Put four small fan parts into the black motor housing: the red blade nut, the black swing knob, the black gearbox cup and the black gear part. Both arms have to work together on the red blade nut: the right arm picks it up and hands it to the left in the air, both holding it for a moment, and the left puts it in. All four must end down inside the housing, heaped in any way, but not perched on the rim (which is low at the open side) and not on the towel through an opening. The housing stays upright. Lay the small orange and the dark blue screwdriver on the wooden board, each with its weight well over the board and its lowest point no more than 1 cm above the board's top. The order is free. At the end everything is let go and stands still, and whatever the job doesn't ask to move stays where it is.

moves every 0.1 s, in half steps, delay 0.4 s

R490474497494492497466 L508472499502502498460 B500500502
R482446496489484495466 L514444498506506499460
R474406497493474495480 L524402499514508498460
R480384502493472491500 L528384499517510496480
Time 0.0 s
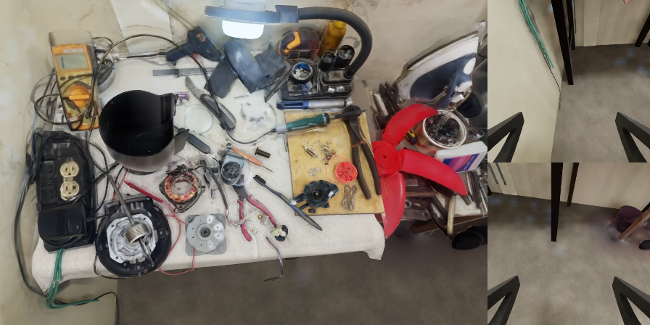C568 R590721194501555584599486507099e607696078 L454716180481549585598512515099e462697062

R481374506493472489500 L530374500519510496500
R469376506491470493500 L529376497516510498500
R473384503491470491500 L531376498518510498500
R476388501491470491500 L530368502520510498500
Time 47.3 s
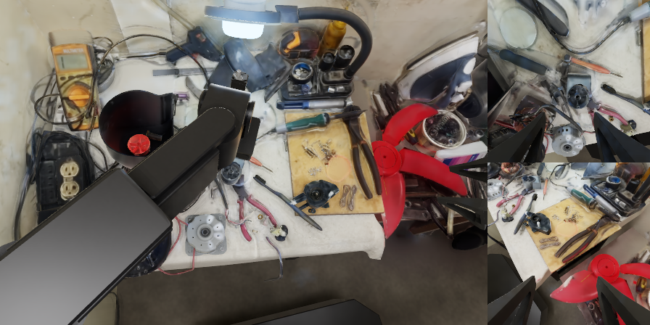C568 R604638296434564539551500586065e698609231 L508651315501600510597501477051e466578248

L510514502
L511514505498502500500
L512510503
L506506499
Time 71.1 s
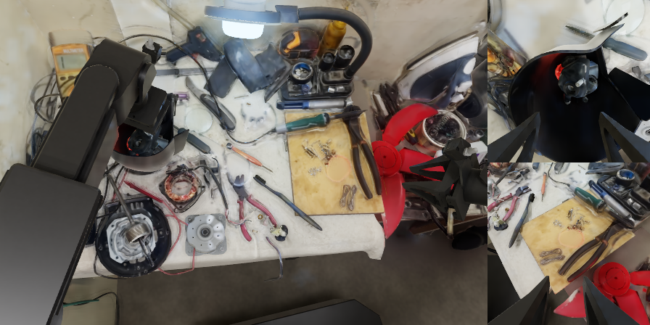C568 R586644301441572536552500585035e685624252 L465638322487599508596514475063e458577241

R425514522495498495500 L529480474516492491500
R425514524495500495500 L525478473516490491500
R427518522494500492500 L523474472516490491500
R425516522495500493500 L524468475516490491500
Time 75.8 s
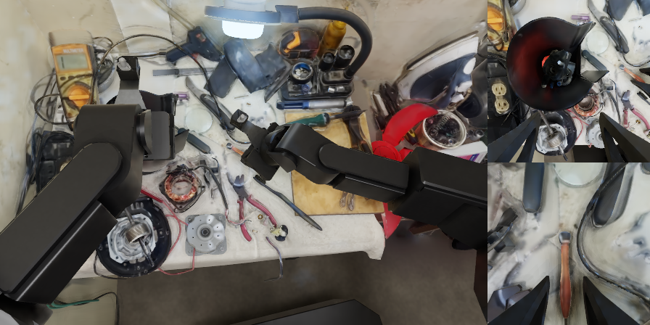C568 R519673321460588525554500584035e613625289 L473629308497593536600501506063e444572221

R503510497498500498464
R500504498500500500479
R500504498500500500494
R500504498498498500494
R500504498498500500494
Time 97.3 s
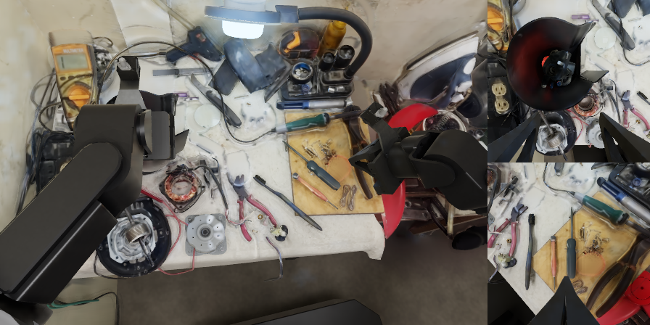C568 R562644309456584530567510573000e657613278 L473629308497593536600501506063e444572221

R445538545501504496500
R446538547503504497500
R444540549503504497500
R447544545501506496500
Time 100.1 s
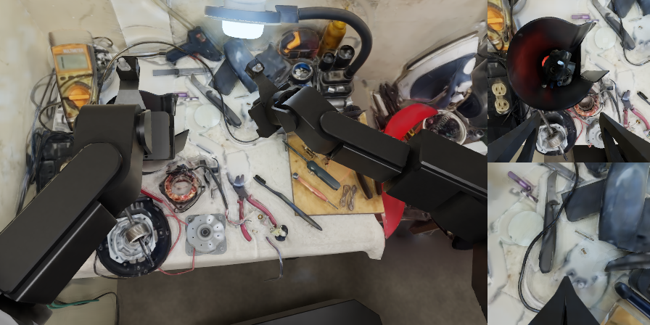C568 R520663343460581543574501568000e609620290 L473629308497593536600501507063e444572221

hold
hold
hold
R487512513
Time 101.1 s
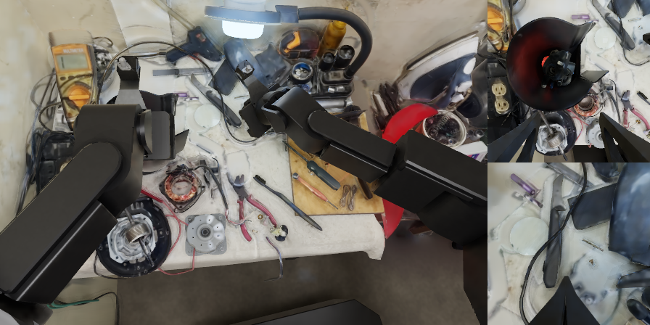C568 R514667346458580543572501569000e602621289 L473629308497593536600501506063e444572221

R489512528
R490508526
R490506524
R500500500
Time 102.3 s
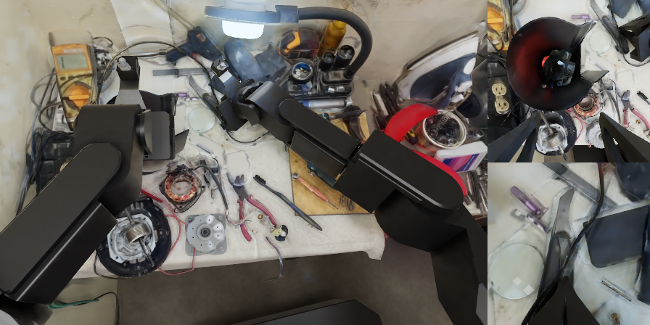C568 R504673352456580541569501573000e587621286 L473629308497593536600501506063e444572221

R491498502
R493498505
R484494498
R482492498
R500500500
R500500500
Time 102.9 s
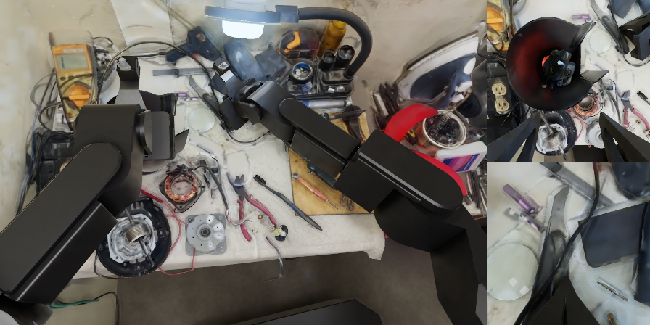C568 R505674353457580541570501572000e586621286 L473629308497593536600501506063e444572221

hold
hold
hold
R502494500
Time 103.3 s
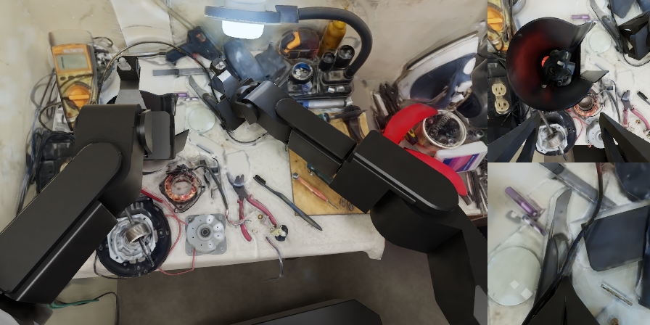C568 R503674352456580541569501572000e584621285 L473629308497593536600501506063e444572221

R500488498
R497486495
R495486497
R494488499
R492488500
R490490498
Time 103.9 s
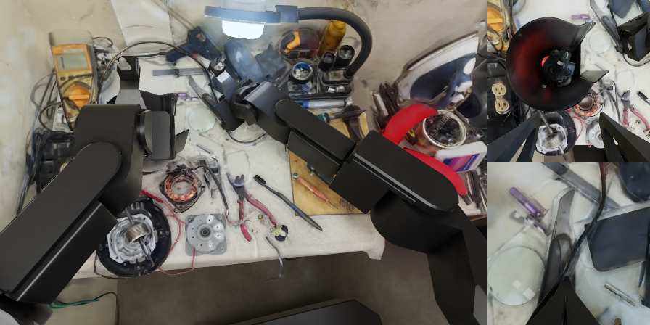C568 R502674351456580541569501572000e584621285 L473629308497593536600501506063e444572221

R492492500
R488492497
R484492496
R482492496
R486492497
R490492498
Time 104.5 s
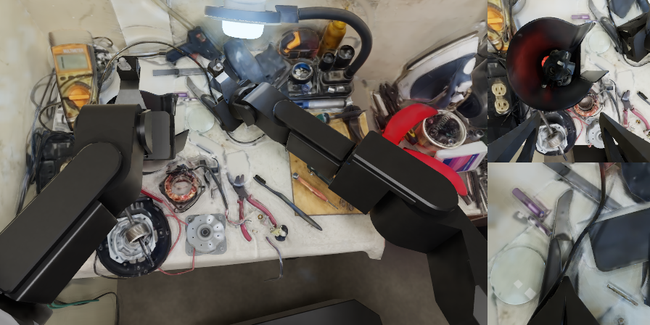C568 R502674351456580541569501572000e584621285 L473629308497593536600501506063e444572221

R492492498
R492492498
R492490498
R494492499
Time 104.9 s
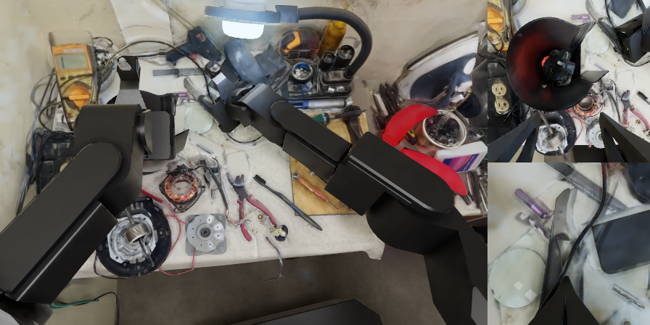C568 R501674351457580541570501572000e582621285 L473629308497593536600501506063e444572221

R494492499
R498492502
R500494502
R500494502
hold
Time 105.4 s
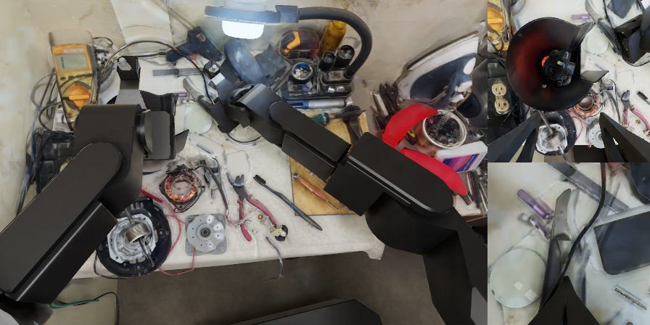C568 R500674350457580541569501572000e582621284 L473629308497593536600501506063e444572221

hold
hold
R516494504
R530488505
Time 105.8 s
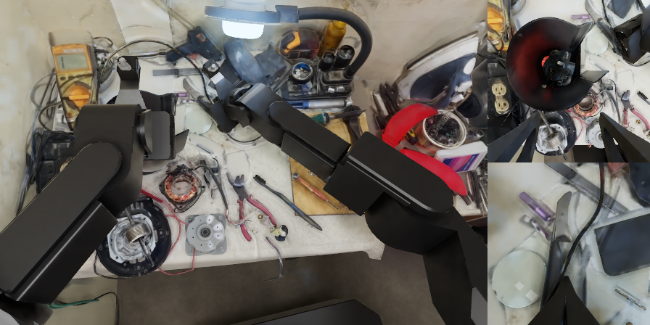C568 R500674351456580541569501572000e583620285 L473629308497593536600501506063e444572221

R540480495
R558478497
R560476481
R554474461
R550472450
R552472450
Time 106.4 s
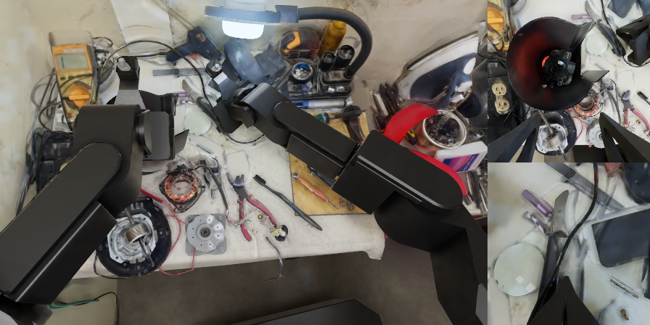C568 R505670350457580541570500572000e590620287 L473629308497593536600501507063e444572220

R554474451
R557474449
R552476452
R552474452e567516493
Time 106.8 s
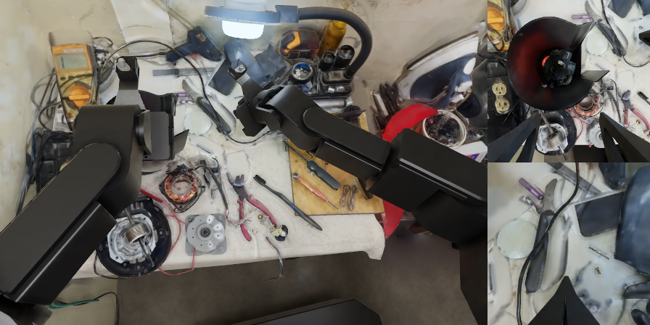C568 R515664343457580542569499572000e606620289 L473629308497593536600501507063e444572220

R554472453e567516493
R558474452
R542484469
R542482471500500502540
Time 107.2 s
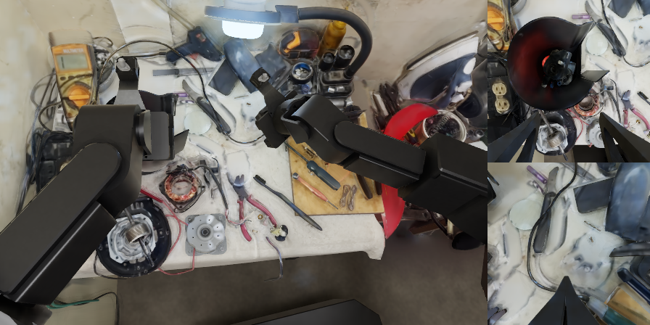C568 R525658334458581541569499572000e619620290 L473629308497593536600501507063e444572220

R553476465498500500540
R563468465500500500540
R548476478502502502530
R534476477502498502517
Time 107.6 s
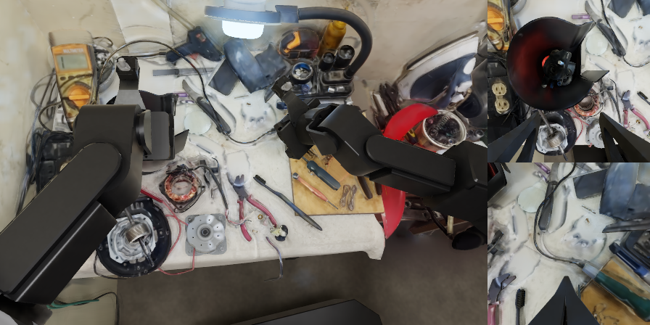C568 R533654327457581540569501572009e629620288 L473629308497593536600501507063e444572220

R534478477502498502506
R538476486
R533480489
R527482490
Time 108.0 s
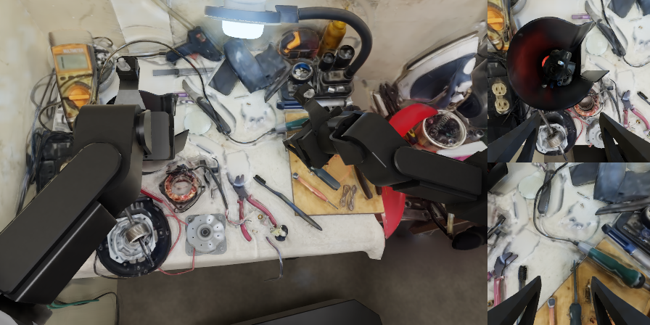C568 R541650322457581539568501573058e636619287 L473629308497593536600501507063e444572220

R525484491
R524486493
R522486495e522480495
R522486493e522478493
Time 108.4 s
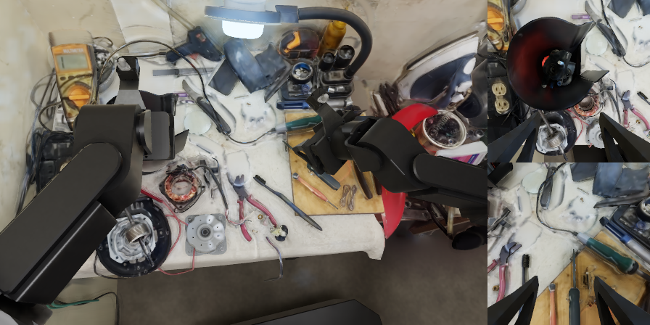C568 R545647319456581540568501573059e640619286 L473629308497593536600501507063e444572220

R527484498
R519496496
R515502499
R512502501
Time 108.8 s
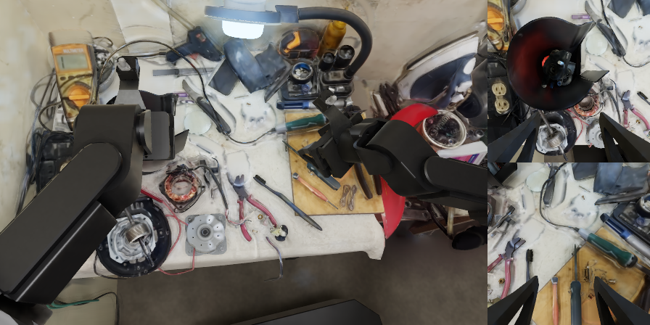C568 R547644317456580540568501573059e643617285 L473629308497593536600501507063e444572220

R513502499
R513502499
R512502501
R510502500
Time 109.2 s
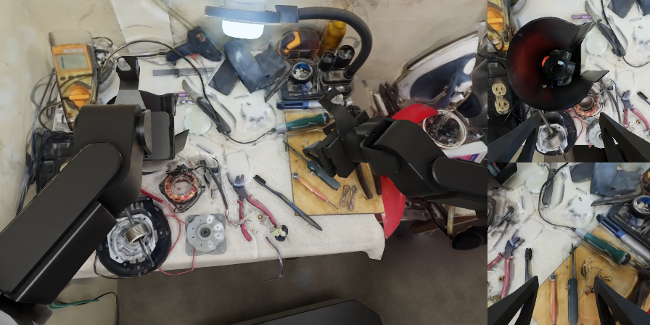C568 R548644317456580540568501573059e644615285 L473629308497593536600501507063e444572220

R506502499
hold
hold
hold
hold
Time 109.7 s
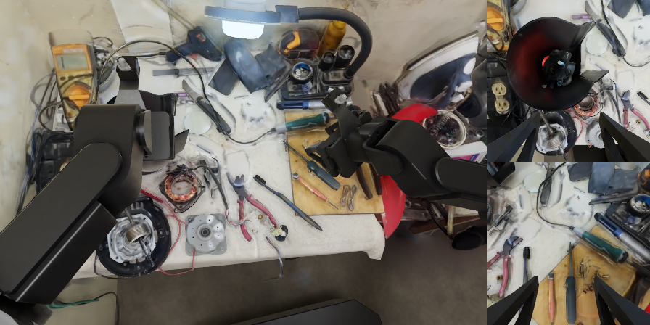C568 R550644317456580541569501573059e645615284 L473629308497593536600501507063e444572220

hold
hold
hold
hold
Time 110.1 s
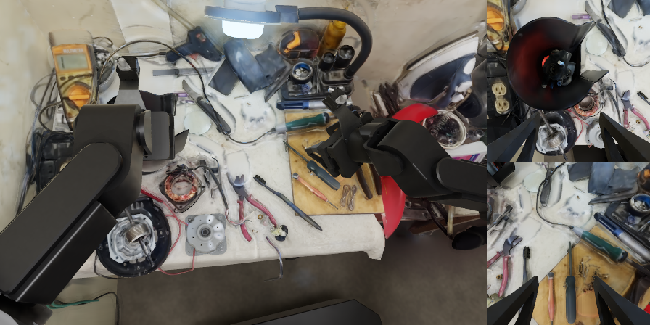C568 R550644317456580541569501573059e645615284 L473629308497593536600501507063e444572220

hold
hold
hold
hold
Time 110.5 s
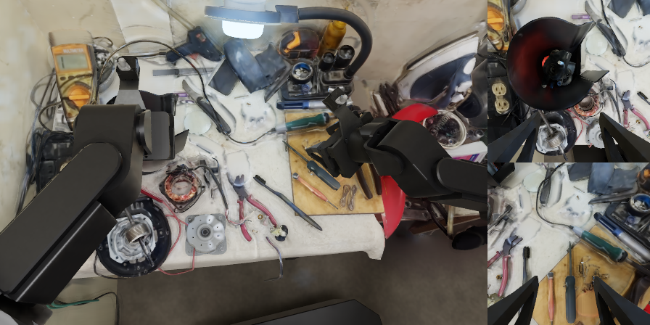C568 R550644317456580541569501573059e645615284 L473629308497593536600501507063e444572220

hold
hold
hold
hold
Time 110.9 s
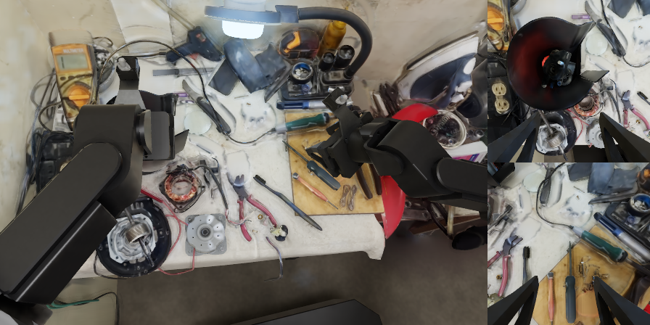C568 R550644317456580541569501573059e645615284 L473629308497593536600501507063e444572220

done
